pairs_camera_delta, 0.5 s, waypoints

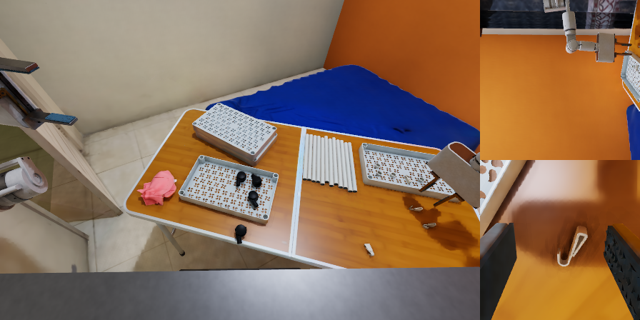R 622 117 676, 5 57 82, 34 76 -55, 46. L -329 -109 358, 98 16 -12, -1 64 77, 94. Base. Camera 668, 0 -63 -77

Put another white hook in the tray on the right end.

R: position x=-4 y=+64 z=-34 rotation rx=-4.0 ry=+2.2 rz=+8.2 | L: position x=+0 y=+0 z=-1 rotation rx=+0.2 ry=+0.0 rz=-0.2 grip=+1 | base forward=+0 left=+0 turn_left=-0.2
